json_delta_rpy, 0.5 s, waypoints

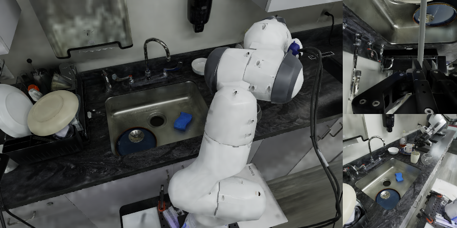R 509 -233 198, 26 81 -53, -96 28 -4, 7. Camera -179 170 868, 62 -17 -76, -26 -97 0

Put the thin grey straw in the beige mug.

{"arm": {"position": {"x": 4.7, "y": -5.6, "z": -10.6}, "rotation": {"roll": -1.0, "pitch": -0.4, "yaw": -1.1}, "grip": 0.00}}
